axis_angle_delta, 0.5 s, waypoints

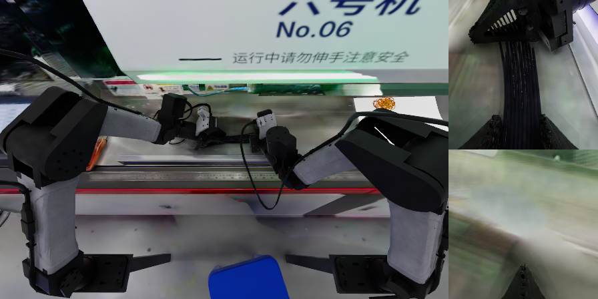R 433 -91 14, 90 28 -34, 32 -94 7, 0. L 386 24 12, 0 -92 -38, -100 1 -3, 30. Camera 55 12 560, 46 1 -89, 0 -100 -1

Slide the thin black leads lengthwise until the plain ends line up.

right position: -0.7 1.5 0.0; rotation: 0.63 0.78 0.03 1.2
left position: -0.1 0.0 0.0; rotation: -0.17 0.74 -0.65 0.3; gripper: 2.9
